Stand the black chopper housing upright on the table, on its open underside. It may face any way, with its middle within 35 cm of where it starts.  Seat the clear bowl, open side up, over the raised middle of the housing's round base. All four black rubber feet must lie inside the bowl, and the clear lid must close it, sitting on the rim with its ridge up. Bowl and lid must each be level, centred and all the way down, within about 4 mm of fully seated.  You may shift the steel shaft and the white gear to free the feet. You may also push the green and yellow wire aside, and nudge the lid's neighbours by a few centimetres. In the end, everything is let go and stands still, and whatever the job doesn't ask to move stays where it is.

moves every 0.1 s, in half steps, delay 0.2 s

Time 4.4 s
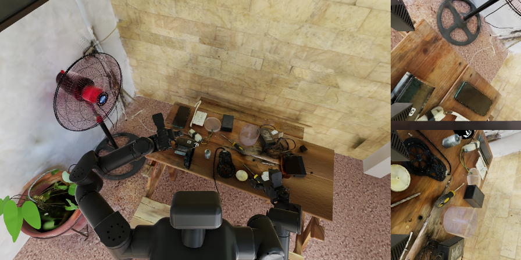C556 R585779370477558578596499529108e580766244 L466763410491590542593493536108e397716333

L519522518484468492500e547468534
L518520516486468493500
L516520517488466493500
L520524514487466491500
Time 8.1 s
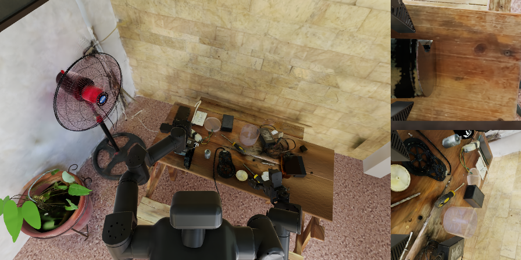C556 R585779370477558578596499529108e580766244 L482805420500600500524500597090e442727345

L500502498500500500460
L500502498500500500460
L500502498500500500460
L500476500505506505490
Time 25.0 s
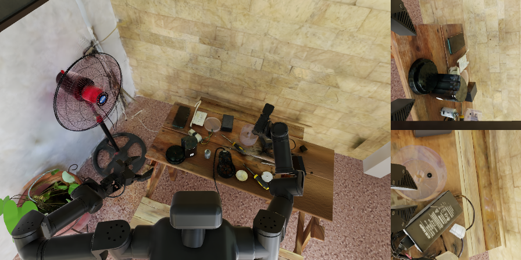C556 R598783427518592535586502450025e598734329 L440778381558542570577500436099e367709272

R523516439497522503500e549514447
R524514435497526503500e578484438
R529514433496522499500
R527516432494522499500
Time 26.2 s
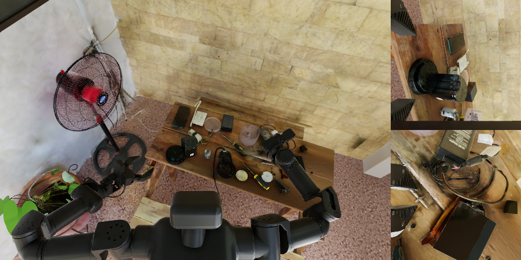C556 R612789389526595516547502411025e624727301 L440778381558542570577500436099e367709272

R514512462496514501500e517468484
R511518477498508500500e512472491
R511518485500506500500
R507520486
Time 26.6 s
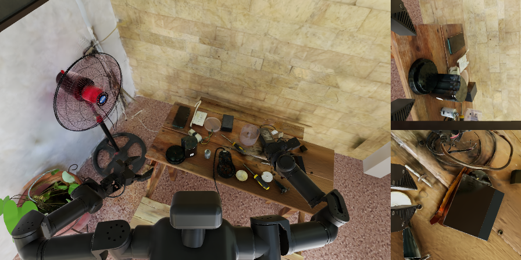C556 R615792381527596511537501407025e628723296 L440778381558542570577500436099e367709272

R505520488498504500500
R504516491
R503514493e502488501
R504514493498502500500e504484501
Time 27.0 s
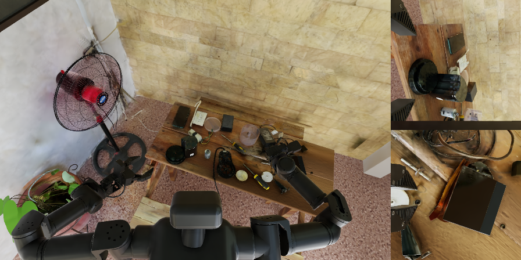C556 R617795379526596510534500406025e628721295 L440778381558542570577500436099e367709272

R505510495500504500500
R505510495
R503508495
R501504496
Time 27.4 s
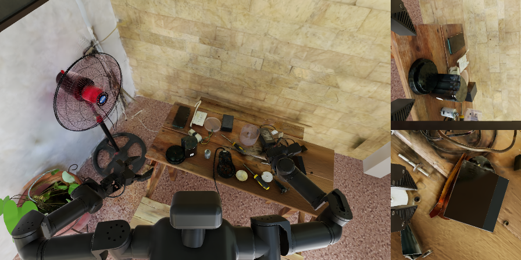C556 R617798378526596510532501405025e629720295 L440778381558542570577500436099e367709272

hold
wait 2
R506530501
R515556503
R516558496
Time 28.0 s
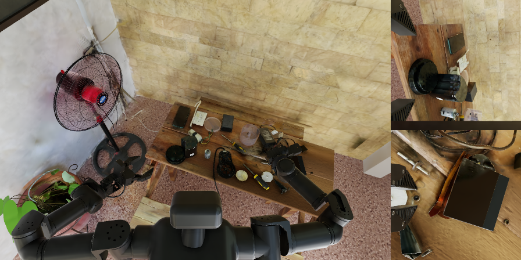C556 R618799378526596510532501405025e629720295 L440778381558542570577500436099e367709272

R512542499
R509526502
R506520501
R502514500
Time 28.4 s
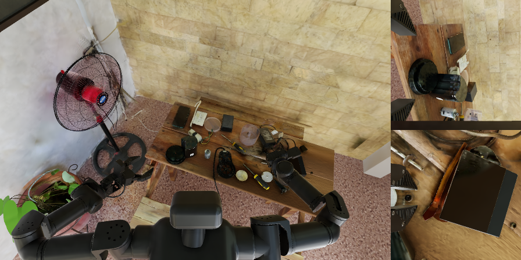C556 R620808378526596509532501405025e628723295 L440778381558542570577500436099e367709272

R502510500
R501506498498500500474
R501506498498500500474
R498508499500500500482
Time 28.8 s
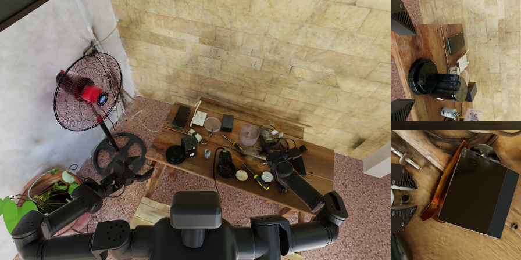C556 R621809378527596509532500405019e627724296 L440778381558542570577500436099e367709272

R497508497498500500489
R497508497498500500489
R497508497498500500489
R496478499500498500490e506480501
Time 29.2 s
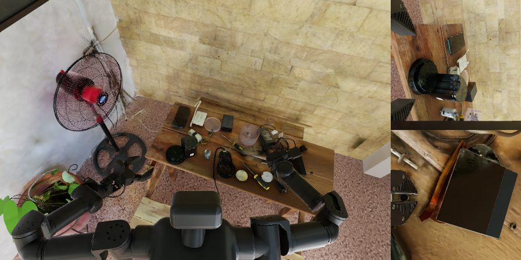C556 R621809379527596509532501405012e628723296 L440778381558542570577500436099e367709272

R494446501500496500490e510468500
R489432533503492495490
R482438562505488495490
R470456571505488497490
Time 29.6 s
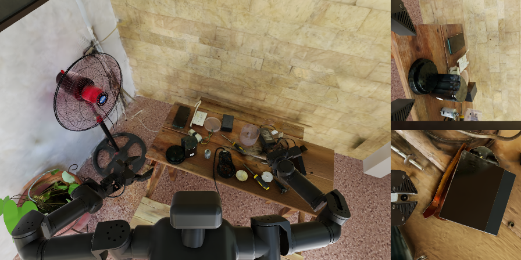C556 R620802380528596509534499406012e627722297 L440778381558542570577500436099e367709272

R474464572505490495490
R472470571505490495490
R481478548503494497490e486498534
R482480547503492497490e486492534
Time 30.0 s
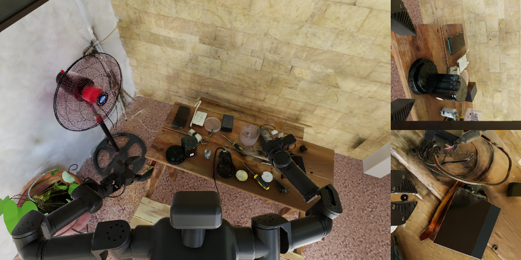C556 R614796393530594514542500409012e623725305 L440778381558542570577500436099e367709272

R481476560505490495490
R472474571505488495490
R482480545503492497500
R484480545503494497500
